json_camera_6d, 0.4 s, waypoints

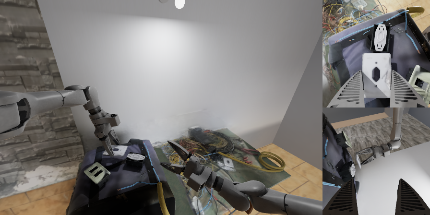R 21 224 644, -84 -37 41, 29 -93 -24, 118. L -264 235 741, 26 89 38, -8 41 -91, 77. Base. Camera 969, 1 -91 -41
{"right": {"position": [0.021, 0.224, 0.644], "rotation": [-0.464, 0.084, -0.882, 0.289, -0.927, -0.240], "gripper": 0.118}, "left": {"position": [-0.264, 0.235, 0.741], "rotation": [0.963, -0.204, -0.176, -0.080, 0.408, -0.909], "gripper": 0.077}, "base": [0.000, 0.000, 0.000]}

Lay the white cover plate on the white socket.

{"right": {"position": [0.021, 0.224, 0.644], "rotation": [-0.464, 0.084, -0.882, 0.288, -0.927, -0.240], "gripper": 0.120}, "left": {"position": [-0.197, 0.239, 0.728], "rotation": [0.944, -0.157, -0.291, -0.206, 0.409, -0.889], "gripper": 0.072}, "base": [0.000, 0.000, -0.001]}
